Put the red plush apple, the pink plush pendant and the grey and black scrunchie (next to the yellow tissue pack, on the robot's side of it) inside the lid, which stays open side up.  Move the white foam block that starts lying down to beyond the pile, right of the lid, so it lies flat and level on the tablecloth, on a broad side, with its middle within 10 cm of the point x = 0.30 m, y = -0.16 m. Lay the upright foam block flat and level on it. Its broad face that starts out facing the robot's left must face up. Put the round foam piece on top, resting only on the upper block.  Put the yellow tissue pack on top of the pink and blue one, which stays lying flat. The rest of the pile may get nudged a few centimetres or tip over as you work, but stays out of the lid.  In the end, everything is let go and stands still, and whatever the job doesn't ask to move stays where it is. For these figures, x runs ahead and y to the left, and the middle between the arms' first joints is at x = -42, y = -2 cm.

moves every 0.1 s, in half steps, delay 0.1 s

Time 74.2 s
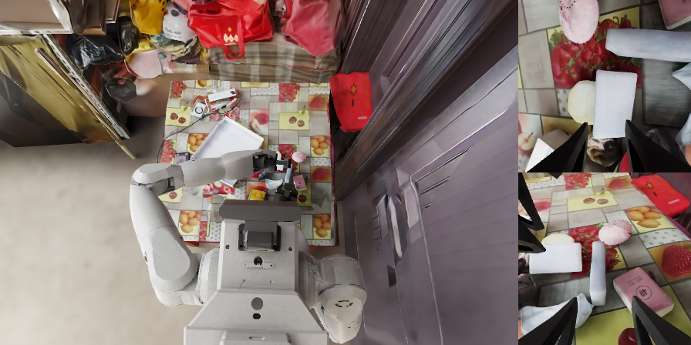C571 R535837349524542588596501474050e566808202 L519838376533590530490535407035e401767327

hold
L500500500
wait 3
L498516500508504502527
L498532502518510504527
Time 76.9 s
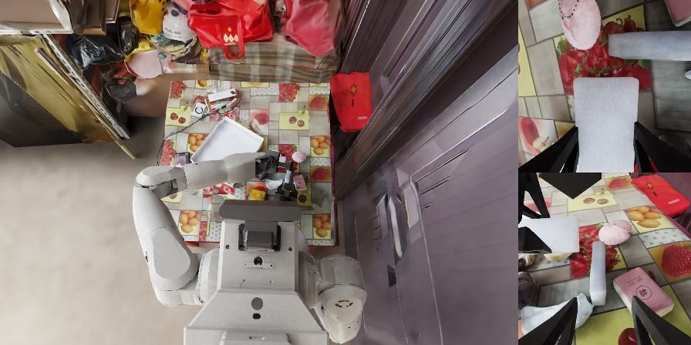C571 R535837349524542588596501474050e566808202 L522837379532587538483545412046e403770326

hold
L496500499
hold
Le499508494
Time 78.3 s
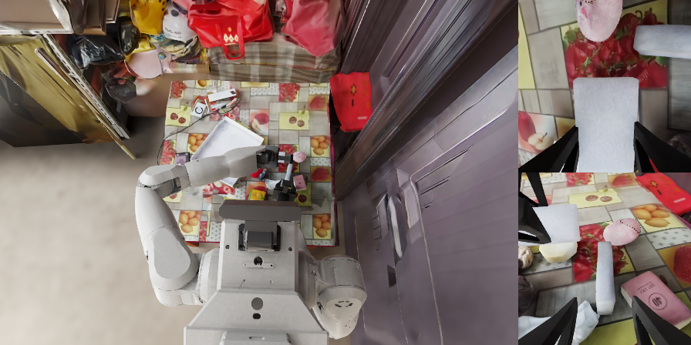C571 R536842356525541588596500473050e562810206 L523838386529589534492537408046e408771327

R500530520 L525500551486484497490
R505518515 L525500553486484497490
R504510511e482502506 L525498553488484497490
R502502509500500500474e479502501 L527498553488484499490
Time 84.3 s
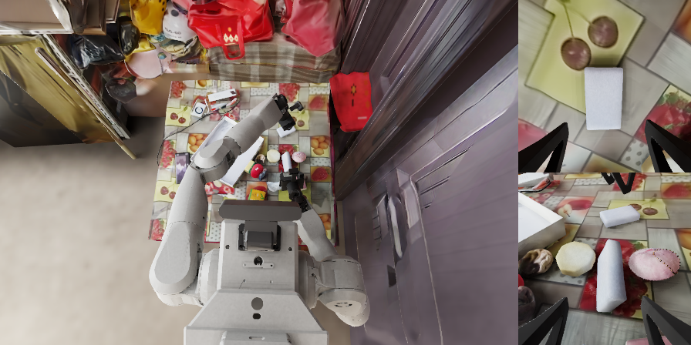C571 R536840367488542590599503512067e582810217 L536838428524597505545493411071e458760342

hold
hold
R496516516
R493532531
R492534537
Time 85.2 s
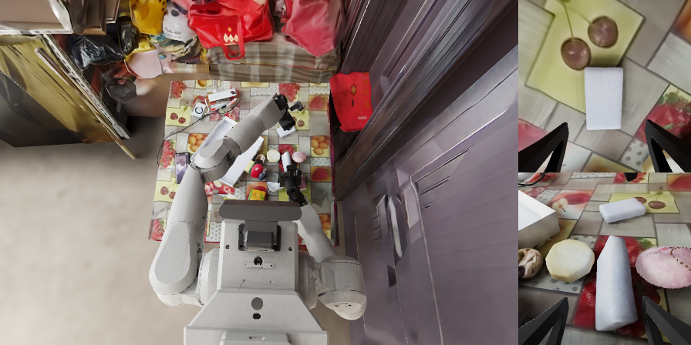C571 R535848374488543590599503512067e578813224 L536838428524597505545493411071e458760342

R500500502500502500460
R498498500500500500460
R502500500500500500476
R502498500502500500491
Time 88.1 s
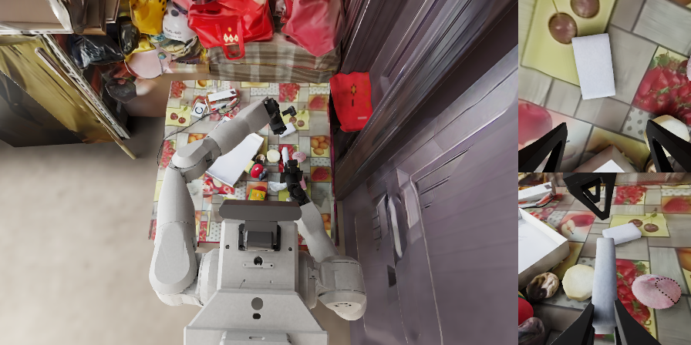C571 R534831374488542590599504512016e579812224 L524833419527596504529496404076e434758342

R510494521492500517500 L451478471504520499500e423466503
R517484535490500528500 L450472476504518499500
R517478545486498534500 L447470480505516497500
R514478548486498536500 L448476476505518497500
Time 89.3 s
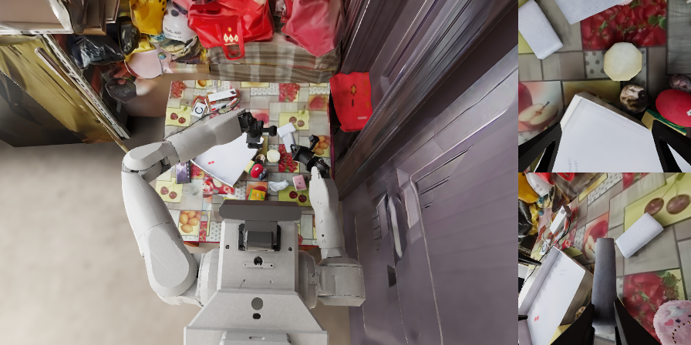C571 R542826395453549573573568502016e571816248 L502824396532595500487505401084e398748336

R510500554484500535500e506494565 L480504442503518497500
R491502549483498537500e515490563 L480510436500518498500
R491506547484496535500 L477506439502518498500
R512508554485502531500 L479502446505520497500e462514469
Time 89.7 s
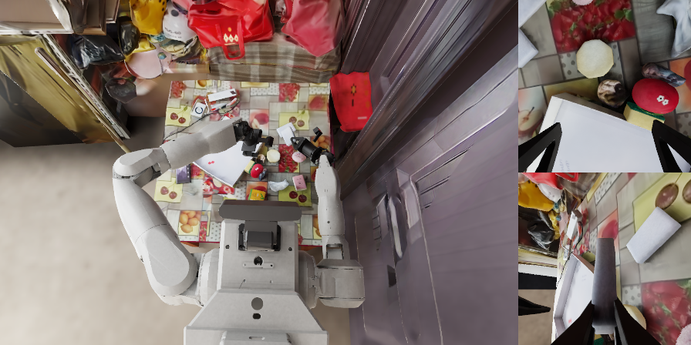C571 R542827404439543567553584494016e571815260 L499824385534594498475507404084e390750331

R506510555484502533500e510486564 L479504446505520497500e465518465
R486510552483498537500e519482562 L483520441502522498505
R487514548484496533500 L485528441500524498505
R512508538492502519500 L491520465502516498500
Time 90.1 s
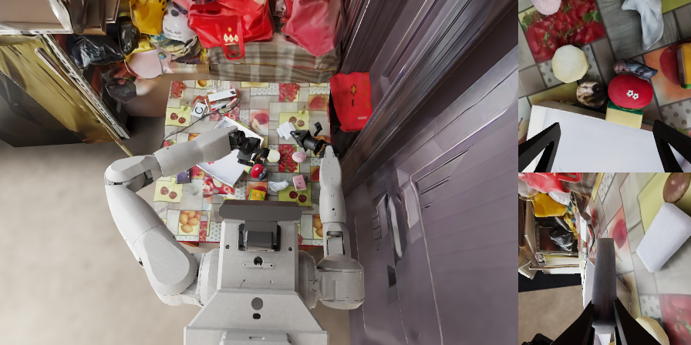C571 R541830413429535561531593483016e572812271 L496826375535593496460511409088e385752326

R507504532492502517500e527484533 L498520481502512498500e496524483
R490502526492500519500e538482531 L501526488502512498500e502532484
R497520524491500514500 L502532480500512498500
R517508524494504509500 L501530478498508500500
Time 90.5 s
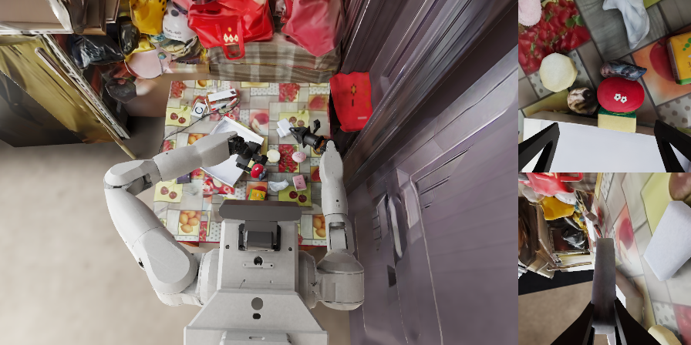C571 R540832418425530559520595477016e576809277 L496830371537593495453514413088e383754324

R508500518496502507500e535484518 L502522492500506500500
R497498512498500508500e546482514 L502518500502506500500
R506502510 L501516504502506500500e508520494
R521502515498504502500 L506514501e508524492
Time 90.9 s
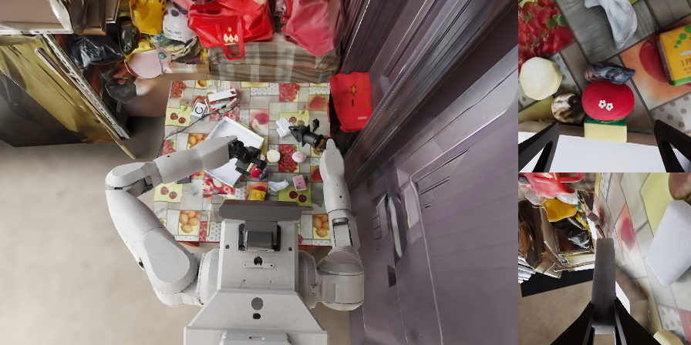C571 R540832420424528558516596475016e581807280 L495834371536593494449514415088e384757322

R508502512497502503500e536484512 L510520494500506498500
R498500510499500506500e542480514 L506524491500506500500
R503502507 L503516497
R520496511 L504504501
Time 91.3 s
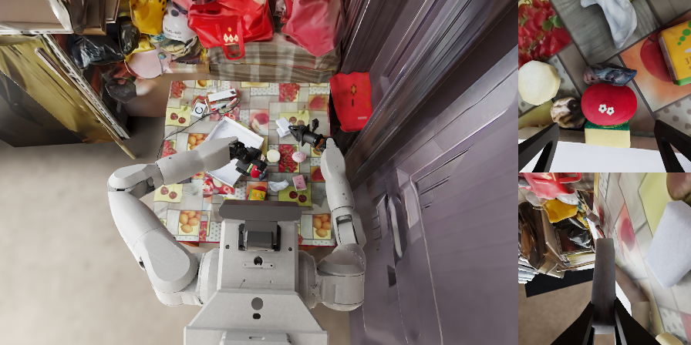C571 R539833421423526557513596474016e586805282 L496837369536593493447514417088e384759322

R511498507e514494503 L503502503
R499498504e510496502
hold
R503498503
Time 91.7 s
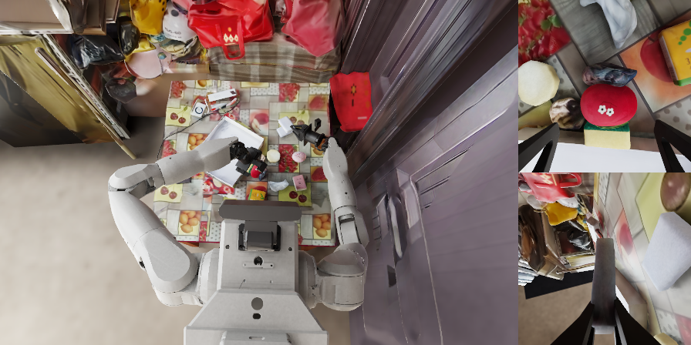C571 R541833421423527558513596474016e587804282 L496837370536593493447514417088e385759322

hold
hold
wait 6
R502518500 L504520499500494500500
R504538501500502500500 L507540497500488500500
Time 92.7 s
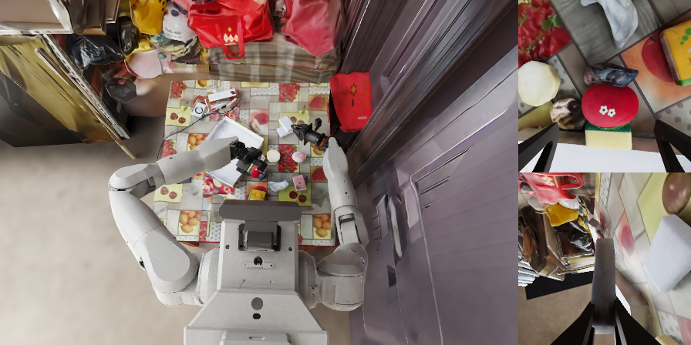C571 R541832422423525559512596475016e588804282 L497837371536593494447515416088e386760321

R504552499 L510554494498486500500
R502552498498504500500e519490508 L508556490498486500500
R498542500e524486510 L508548494498488500500
R502528498 L508538494498490502500e512532484
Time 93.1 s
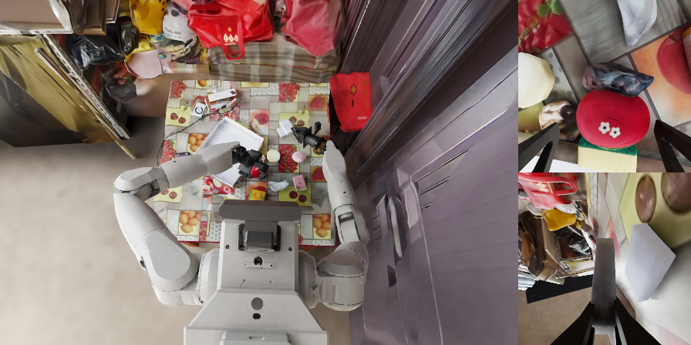C571 R539844420424527559512595473016e588803283 L498848370537593498455516412088e388765320

R519506508 L505524497498494502500e510524490
R515504507 L505516495
R503504503500500500514e519488508 L501508494498500500480
R500504500500500500514e523486505 L500502500500500500480
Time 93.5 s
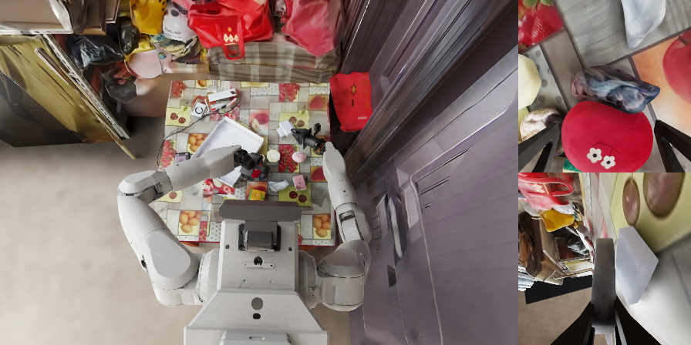C571 R542845422425526561511596473019e590802284 L499851369536593498458514410079e389769318

R504500499500498498524 L500498500500500500475
R513494505500502498517 L500498500500498500487
R507494504500500498525 L500500500500498500489
R500498500500500500517 L500500500500500500489
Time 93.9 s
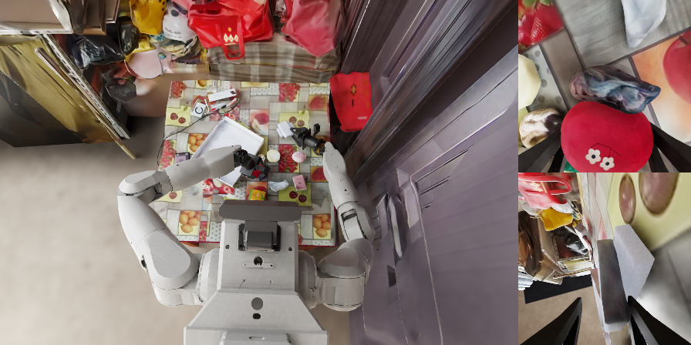C571 R543845422425526561512596473049e593800285 L499851370537593498458515410066e389769318

R500500498500500500524 L500498500500500500489
R498500498500500500517e514492501
R498500498500500500510e516492504 L498476500
R504500499 L498456500
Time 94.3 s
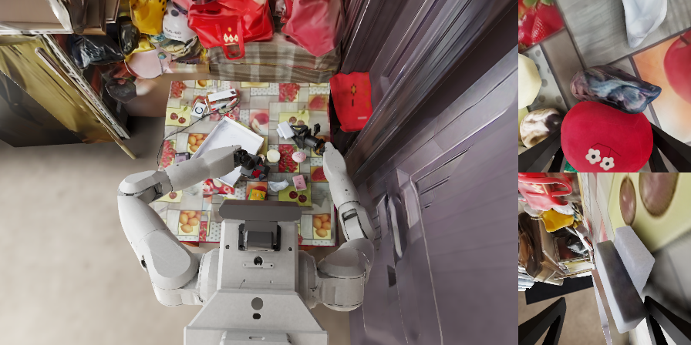C571 R542845422425526560511596473073e594800285 L499851369536593498458514410066e389768318

R519494488 L498432500
R528490474 L494420507
R526492477 L493442511
R532492474 L494460507
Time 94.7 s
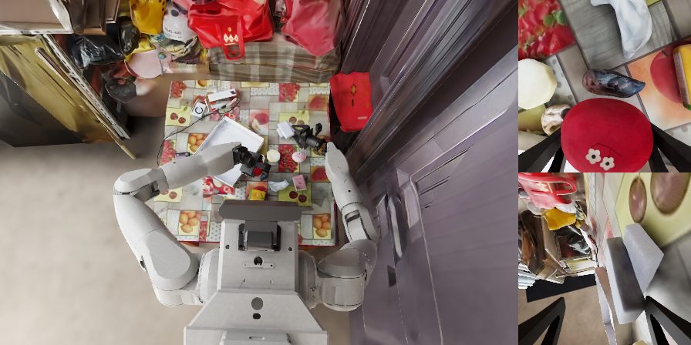C571 R546842420425525561512596475073e598799282 L499838369537593498458515411066e387765319

R530478474 L498464502
R519454480 L497478495
R510452490 L496490499
R503456495 L495496503
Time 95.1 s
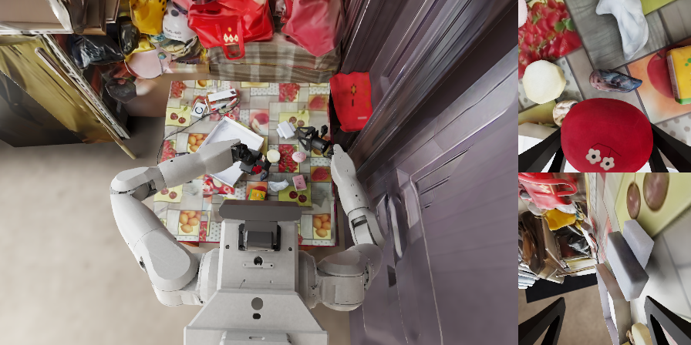C571 R550837415425527560512596473073e603798278 L499835369537593498458514411066e385762320

R499462496 L495498503
R498472498e498504491 L497498503
R498480498e492508492
R495486495 L497498503
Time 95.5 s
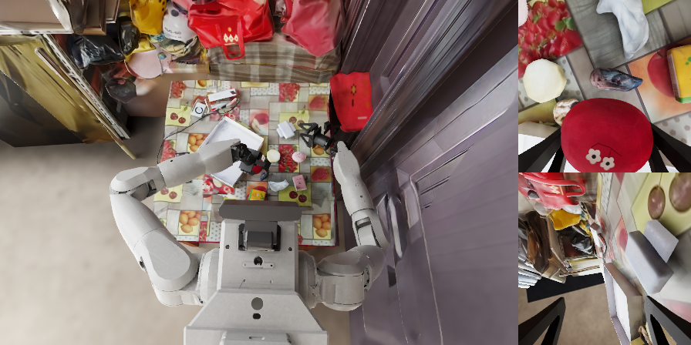C571 R554828417426526563512596475073e605798276 L499835369537593498458514410066e385762320

R488494491
R487490493
R495486497
R497484497
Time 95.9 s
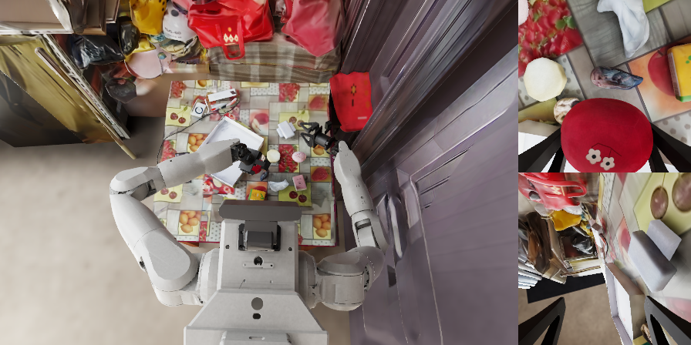C571 R551827416425527561513596474073e604799276 L499834369536593498458514410066e385762320

R497488497e491508496
R497494497e489508495
R495502497
R485508493
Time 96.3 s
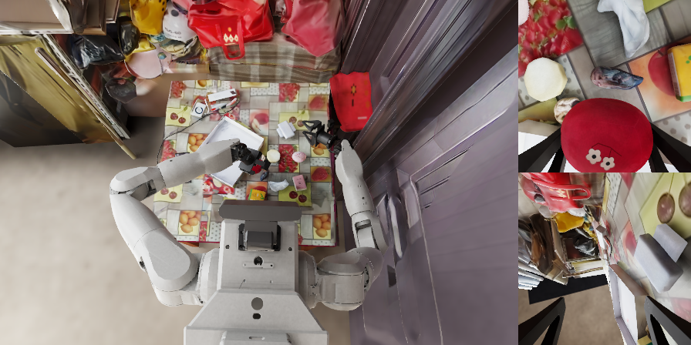C571 R554824417426526562512596474073e604799275 L499834369537593498458514410066e385762320

R487506495
R493504496
hold
hold
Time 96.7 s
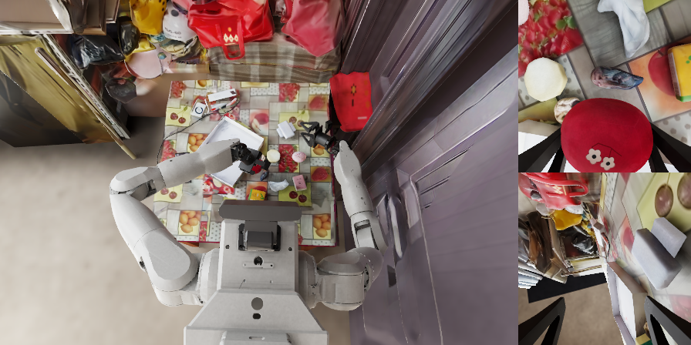C571 R552826416425527561513596474073e603799275 L499834369537593498458514410066e385762320

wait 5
L480500506
L458500513
L440500521
L435500524
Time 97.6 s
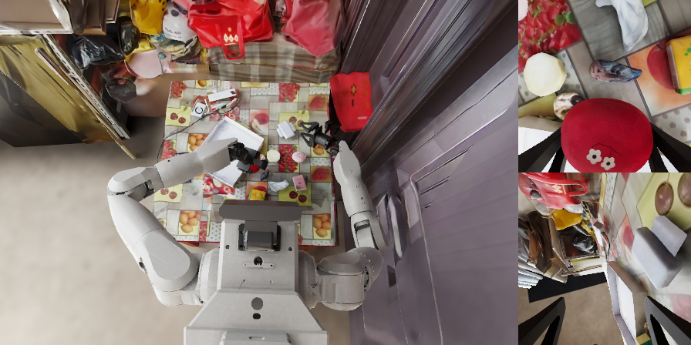C571 R551826415425526561512596473073e603799275 L493834371537593498457515411065e382761318

L440500521
L440502521
Re488506499 L440504519
Re488508499 L438506521
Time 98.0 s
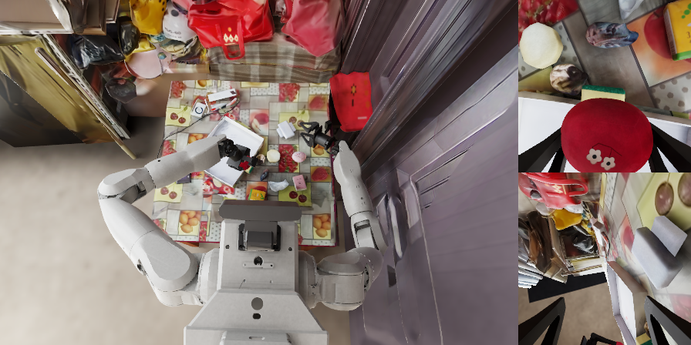C571 R552825416425526561512596474073e603799275 L483834375537593498457515411065e377758315

L442518520
R495504497 L447528519e486508480
L460544512498500500490e498518483
L473558500
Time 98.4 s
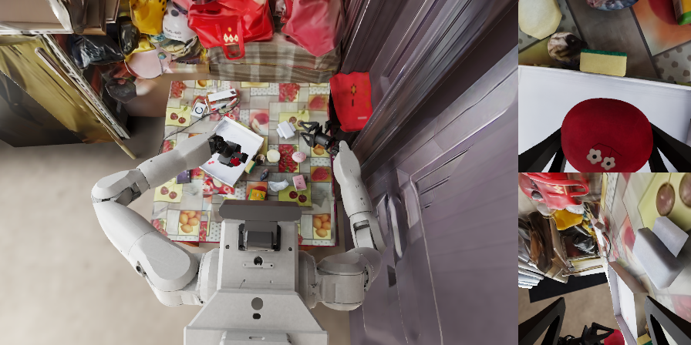C571 R551826416425526561512596473073e602800275 L473836381538593500458517411065e374758312

L483568492
L494562492
L503540497
L510524494
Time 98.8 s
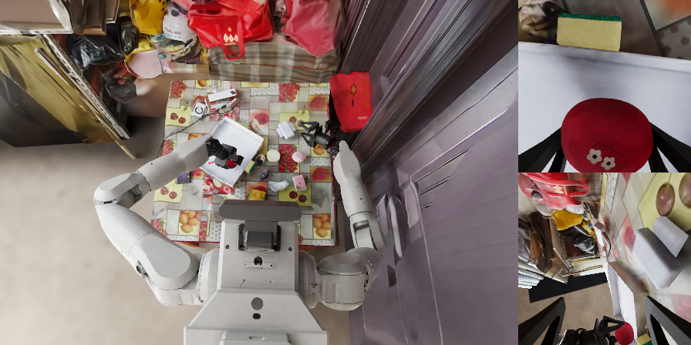C571 R552825416425526561512596474073e602800275 L469848380537593498458514410065e374760311

L505512497500502500525
L502506498500500500525
L502504498500500500518
L502504498
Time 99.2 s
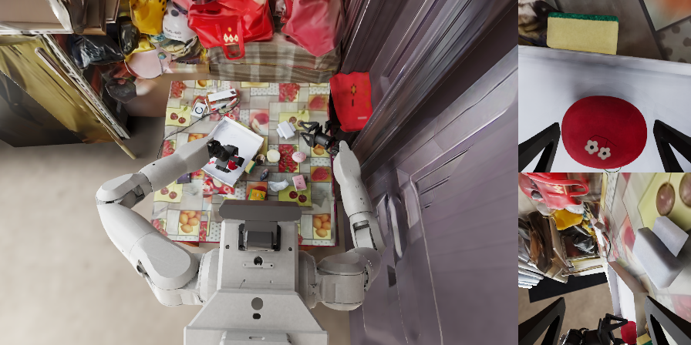C571 R552825416425526561512596474073e602800275 L470849379537593497458514410088e375761311

L498472498
L494444499
L496450501
L493444505
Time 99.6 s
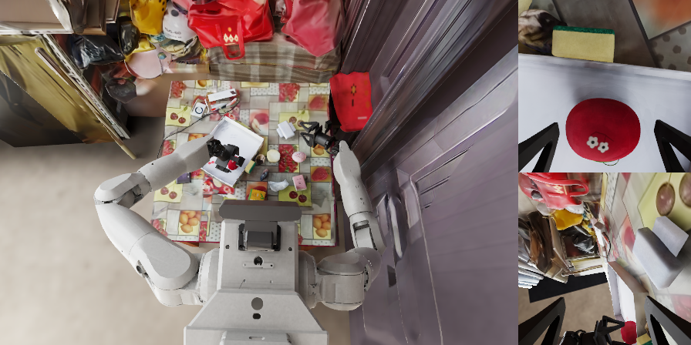C571 R552825416425526561512596474073e602800275 L471842379538593497457515411089e373759311

L491438496
L490442490e480486487
L502466472498492500500e482500478
L510486457498484500500
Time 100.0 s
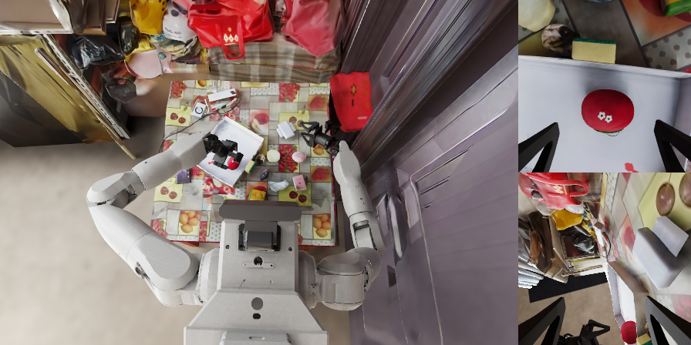C571 R552825416425526561512596474073e602800274 L470830380538593500460516410089e370756309

R500502490502498490500 L514506429494486499500
R500502480504496482500 L518512422492488498500
R504500466506494473500e527494473 L515506434494486499500
R511502459507494467500 L514500438496486499500
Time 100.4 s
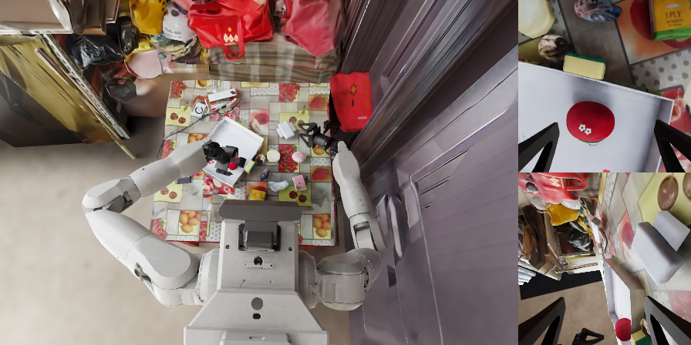C571 R550825412426532559523595477073e604800272 L473831367538592500470513405089e367757304

R508502455508492465506 L516500436496486499500
R508502455506492462506 L516500436495486497500
R506502456506492462505 L516500436495484497500
R504498456508492463500e557466476 L514500436496484499500
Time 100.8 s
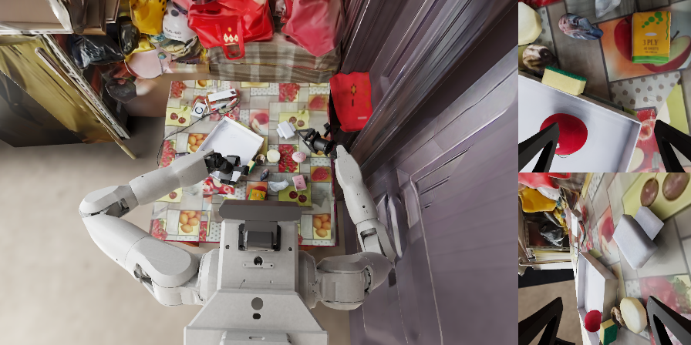C571 R551826403433548557548586484079e612796267 L477830356540592503481511403089e364759299

R506500454508492463500e557464476 L515500434496486499500
R511500453508492463500 L517500434494486499500e494522464
R513496460510494463505 L516500436494486499500e494524464
R507498459508494465505 L517504432495486497500
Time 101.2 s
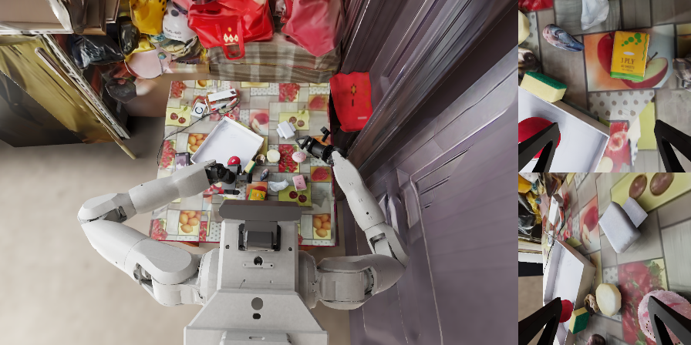C571 R552826395445560558569571492081e620791262 L480829346540592507492511401089e363762293

R501504457508492465506 L518504428493486496500
R503506460508492465500 L516504430492486498500
R504506466508492463500 L516500436496486499500
R504506472508492465500 L517500434496486499500
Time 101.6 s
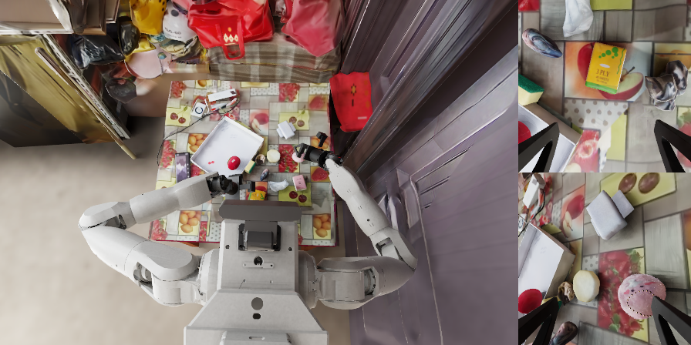C571 R552827387459570558586551499086e624788259 L483829335540591509503508400089e362766288

R502510480508492465500 L520502429494486499500
R502514484508492465500 L520504429493486496500
R502518492508492465500 L522504439495480497500e493452550
R500518498510492465500 L519500453498476498500e498470536
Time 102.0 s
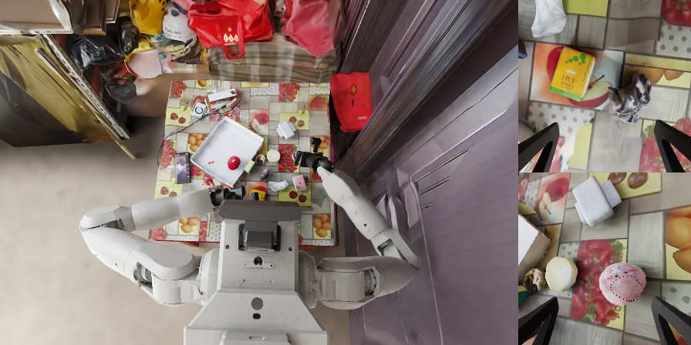C571 R552832382474576560596528506086e626787259 L487832322541591508512503401089e362766287

R500512502505494479500 L513500468500484500500e500480527
R499510506504496484500 L515512471498488500500
R502514511504496482500 L515520481498490498500
R500516510506496483500 L518524482497490497500
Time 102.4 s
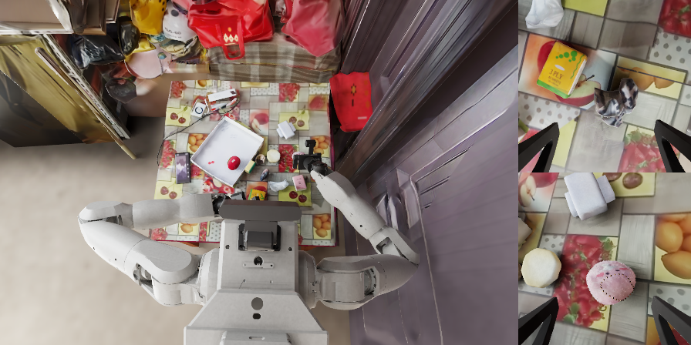C571 R553834383484577562599511511086e625787261 L489833318540591514523505403089e362763290

R497514505503498488500 L513522478494494499500e508508508
R501508506502500492500 L509520488496494499500e507500516
R501508504501498494500 L507512506
R503506507e504492511 L507510516502496498500
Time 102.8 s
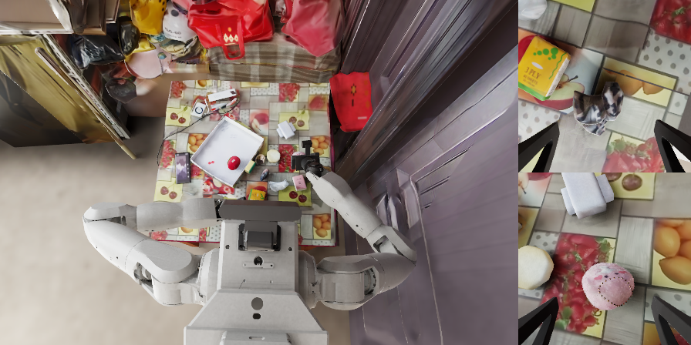C571 R552837383488576563599505512086e624788263 L490837314540591512527500404089e364766290

R503506505501500494500 L505516503500496500500
R505504505501500494500 L506516499500496500500
R505504505501500494500 L508516494498496500500e506504508
R505504505 L505512495e504498511
